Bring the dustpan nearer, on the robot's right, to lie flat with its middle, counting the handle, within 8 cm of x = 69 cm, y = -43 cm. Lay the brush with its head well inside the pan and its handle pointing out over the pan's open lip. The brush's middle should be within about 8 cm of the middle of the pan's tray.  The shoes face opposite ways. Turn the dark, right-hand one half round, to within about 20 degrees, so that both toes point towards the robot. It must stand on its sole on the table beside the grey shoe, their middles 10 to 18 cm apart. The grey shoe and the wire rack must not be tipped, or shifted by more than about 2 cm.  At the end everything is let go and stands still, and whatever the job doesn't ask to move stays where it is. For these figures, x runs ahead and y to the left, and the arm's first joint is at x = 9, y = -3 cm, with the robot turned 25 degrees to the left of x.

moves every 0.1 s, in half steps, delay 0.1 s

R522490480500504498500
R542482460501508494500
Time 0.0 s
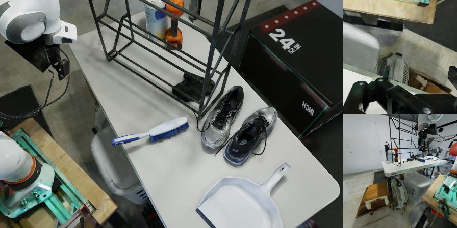C560 R393687400473596496420480556088e350601300

R578466428501514490500
R601452402501518488500
R611440385503520486500
R613436379503520486500
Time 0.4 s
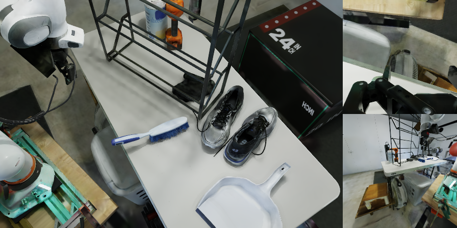C560 R406683390478598498424484563088e347602298

R611434379504520484500
R611436379503520486500
R611438381501520486500
R611440383501518486500
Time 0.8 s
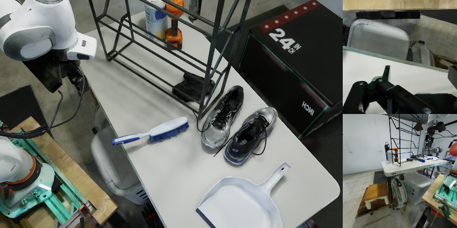C560 R424675373486599503431488571088e341605294

R613440383499518486500
R613440383499518488500
R613440383499520488500
R615440384499520488500
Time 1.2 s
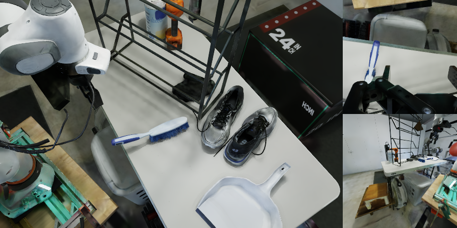C560 R441667356495600506438492578088e340606295

R619442386499520490500
R623442386499520490500
R628442389497520488500
R632444389497520488500
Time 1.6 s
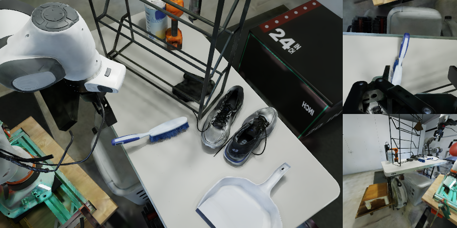C560 R457658339502600508447494585088e343604297

R634444390498520486500
R635444388498518486500
R626448395497518488500
R615452404497516488500
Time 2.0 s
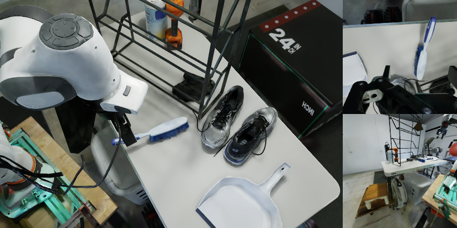C560 R474651323509599509456496590088e350601301

R592462425495512491500
R574470446497508494500
R550480469496504496500
R534486483
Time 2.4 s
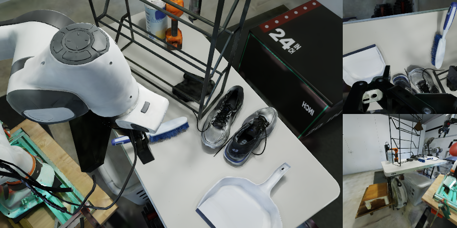C560 R484647314513599507462499592088e356599304

R521490492
R515492496
R513494495
R511494495
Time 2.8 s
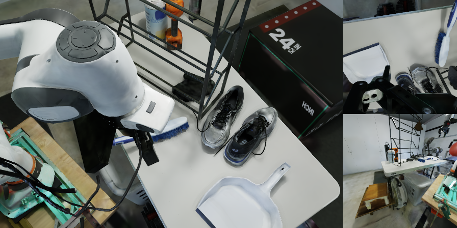C560 R486646313514599505462500593088e358598305

R510496497
R508498497
R504500498
hold
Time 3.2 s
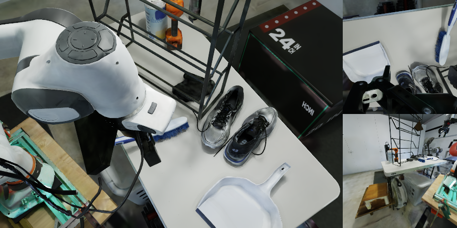C560 R487645312514599506462500592088e359598306

hold
hold
hold
R516522502496498500460
R534544504492498499460
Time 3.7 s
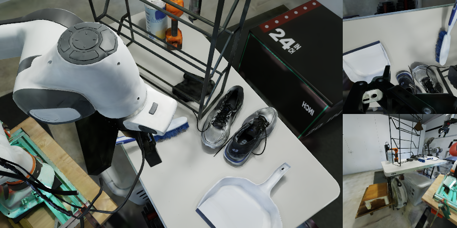C560 R488646312515599506462500592085e360597307

R560580506486496501460
R578610508480494500469
R588628507476494501478
R592632508474492501487
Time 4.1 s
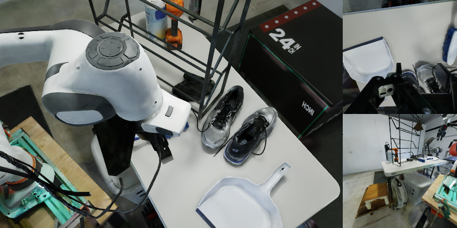C560 R498657314516599500460506591047e367597311

R594630504472492501500
R594626504472492501500
R594624502472492501500
R594622504472492501500
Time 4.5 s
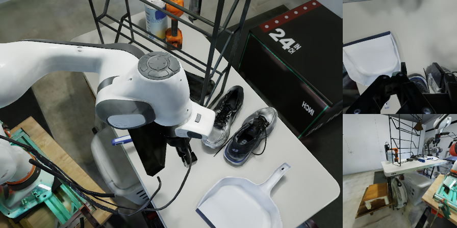C560 R512677315516598489457517589044e382597321

R598618504474492499500
R602614507474492499500
R602614507476492499500
R602616505478494500500
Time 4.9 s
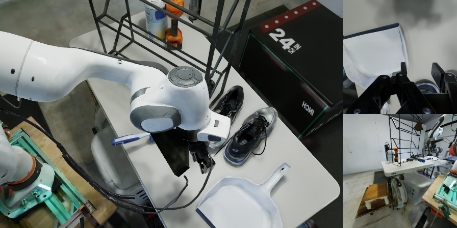C560 R525696315517596477454528584044e398603332

R593608500484494500500
R583600497490496501500
R565576497494498499500
R550554499
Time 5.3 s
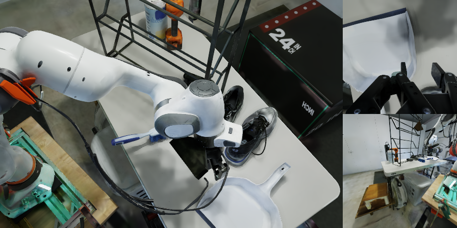C560 R536711315517594472452533582044e411610340

R532526503
R519506510
R509494513
R504490515
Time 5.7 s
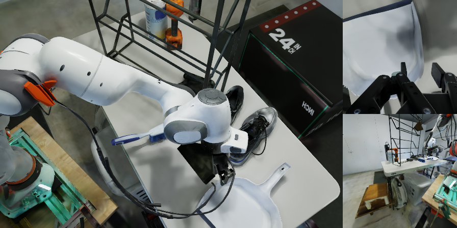C560 R541717313517594470453535581044e417615342

R501492514
R501494514
R499494512
R497494508
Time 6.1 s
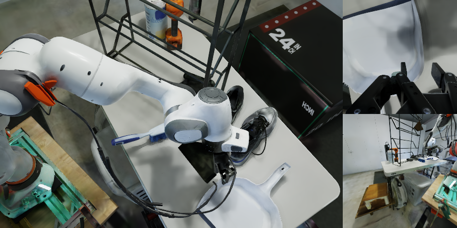C560 R541717314518594470452535581044e417616342

R495496506
R494496501
R494496501
R492498501
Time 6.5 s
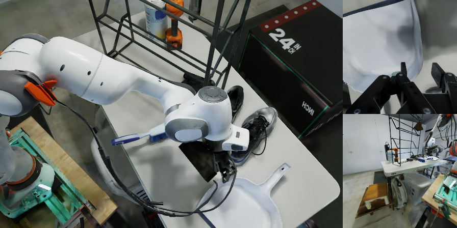C560 R542716315518594471452534581044e417616342

R492498501
R492500501
R492502499
R492502499
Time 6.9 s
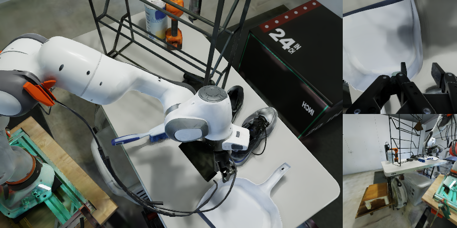C560 R542716315518594471452534581044e417615342

R494502499
R494502499
hold
hold
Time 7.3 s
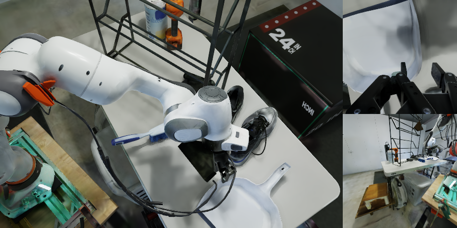C560 R541716315517594471452534581044e417615342

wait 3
R504510498
R506520499
R510536497500502500500
R515548494
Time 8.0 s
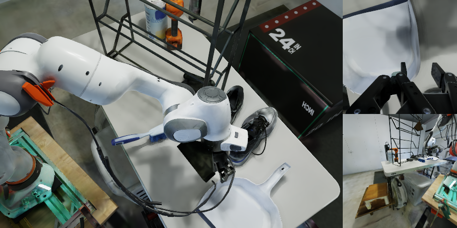C560 R540717315517594471452533581044e417615342

R521560490
R525568489
R527564489
R527560489
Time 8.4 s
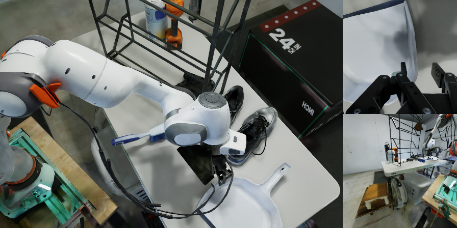C560 R539725314515595471452532581044e419617342

R525546491
R525536493
R525524495
R523516496
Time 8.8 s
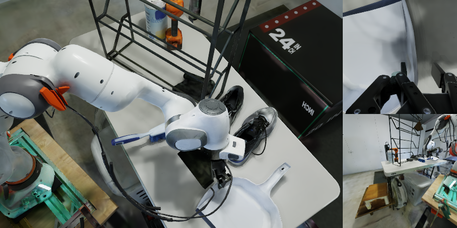C560 R540730314515595471452533581044e422620343

R523512496
R523512496
R523512496
R523512496
R521512496
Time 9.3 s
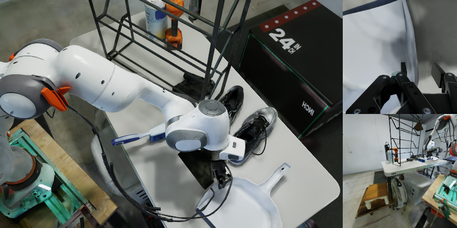C560 R541730313516594471453533582044e422620343

R517508496
R512504499
R508498501
R504496500
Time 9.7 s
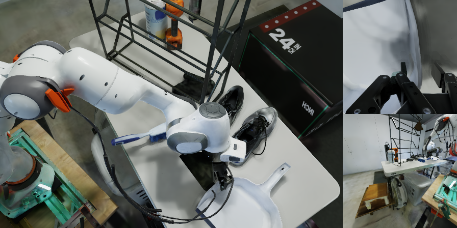C560 R543732313517594471453534582044e423621343

hold
hold
hold
hold
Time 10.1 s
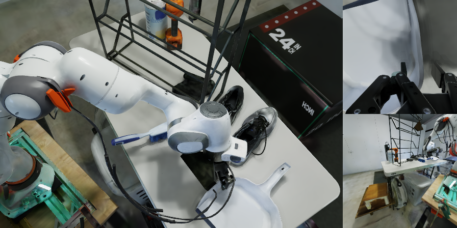C560 R543731313517594471453534582044e424622343

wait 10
R496500502500500502460
R498500502500500502460
R498500502500500500460
R500498502500500500469
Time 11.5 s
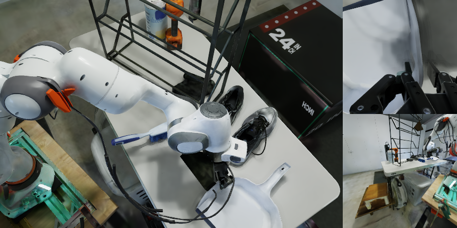C560 R543731313517594471453533582022e424622343

R500498502500500500478
R500498502500500500488
R500498502500500500495
R500498502500500500495
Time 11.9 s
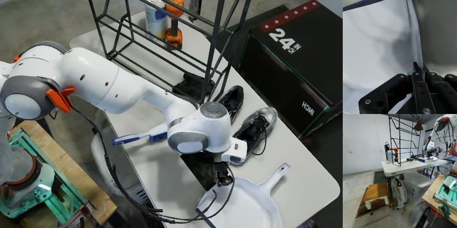C560 R543731313517594471453533582005e423621343

R500498502500500500495
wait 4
R494486503500504500495
R487472505500506500495
R473468505500520500495
R463464504498534498495
R456472501498544498495
R454482501496546498495
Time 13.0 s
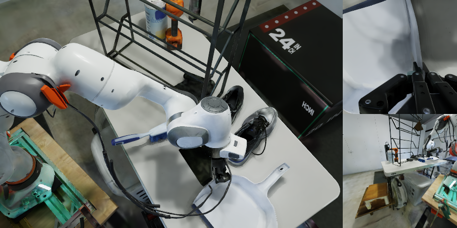C560 R539727315512595471462532587005e421620344

R452492499496548498495
R452500497494548497495
R456510493494542497495
R463518492494534495495
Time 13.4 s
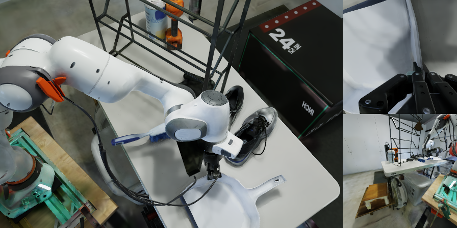C560 R532727317504595468482532593005e419619347

R475520489496524496495
R483518488496516496495
R491512487496510496495
R496510485496506496495
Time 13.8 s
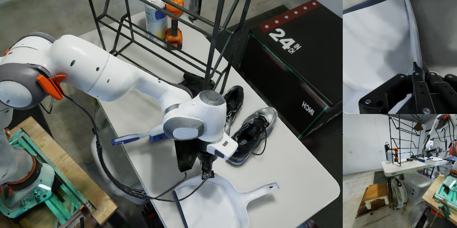C560 R529730318502595468490532594005e418618348

R497506488496506496495
R499506488496504496495
R499506488496504496495
R499506488496504496495
R501504488496504496495
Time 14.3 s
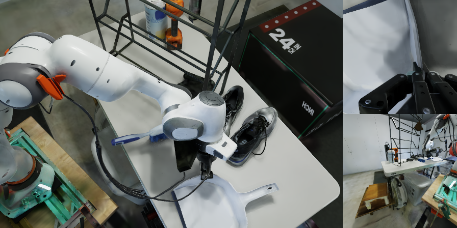C560 R528730317501595468491532594005e418618348

R503502490
R505500494
R506500497
R506500499
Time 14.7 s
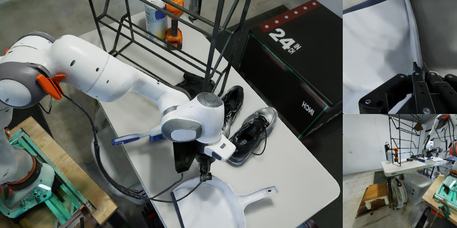C560 R528731316502594467493533594005e418618348

R504500498
R504500498
R504500498
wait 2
R502498500500500500540
R502498500500500500540
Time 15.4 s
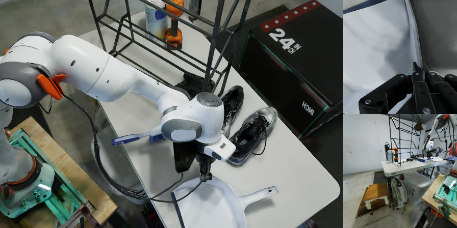C560 R528731316503594466493534594006e418618348

R502498500500500500540
R502500500500500502540
R500500502500500502540
R500500502500500502532
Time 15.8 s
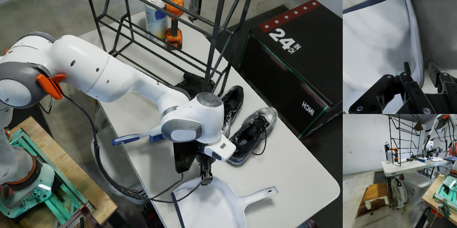C560 R528731316503594466493534594043e418618348

R500500502500500502523
R500500500500500502514
R500502500500500502505
hold
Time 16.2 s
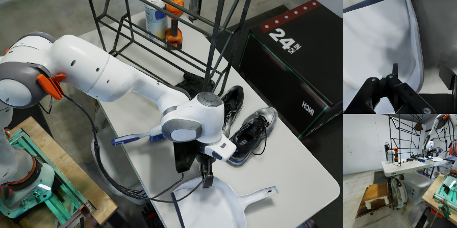C560 R529730316503594466493534594066e418619348

hold
hold
hold
hold
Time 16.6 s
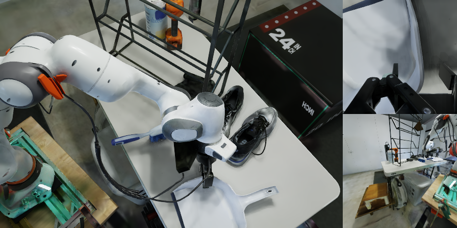C560 R529731316503594466493534594066e419619349

hold
hold
R497470506
R499440510
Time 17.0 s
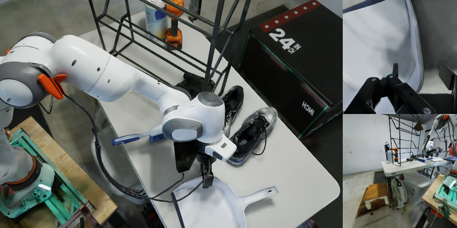C560 R529730316502594466493534594066e418618348

R496392520
R491354525
R462348552510492501500
R436360576518486502500
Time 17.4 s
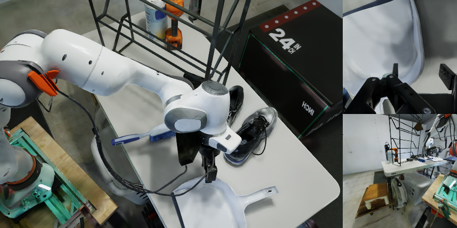C560 R530714319502594466492534594066e413614346

R403402600526478505500
R379440614531470507500
R360472622535466510500
R352486625537464510500
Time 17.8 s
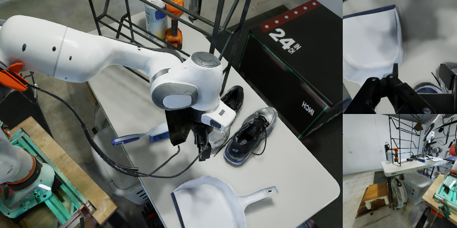C560 R519700334503597478481523595066e401605340

R350498625539464508500
R350506625539466508500
R370534609534474506500
R392560589526482501500
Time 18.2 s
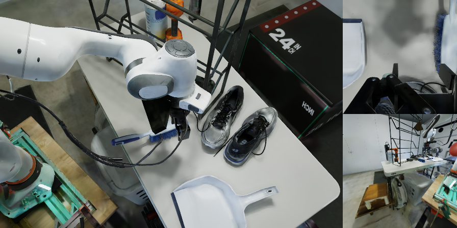C560 R501700352499600492465507593066e390599333

R423572562518490498500
R445572542512494497500
R467548527510498497500
R480526518509500495500
